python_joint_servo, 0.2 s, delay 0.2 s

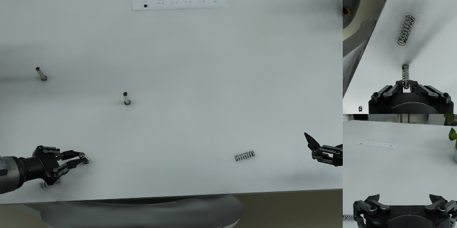R joints -105 39 55 127 53 -29 -1, 419 -330 131, 79 22 -57, 26 -97 -1, 103. L joints -23 -5 90 -106 126 -4 -27, 395 253 47, 35 -61 -71, 87 50 0, 15. Camera 135 40 968, 37 -2 -93, -4 -100 0
right.servo_j([-1.840, 0.686, 0.965, 2.209, 0.918, -0.506, -0.009])
right.gripper.move(0.103)
left.servo_j([-0.401, -0.083, 1.562, -1.854, 2.202, -0.066, -0.476])
left.gripper.move(0.015)

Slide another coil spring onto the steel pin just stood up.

left.servo_j([-0.398, -0.088, 1.564, -1.848, 2.201, -0.062, -0.475])
left.gripper.move(0.034)
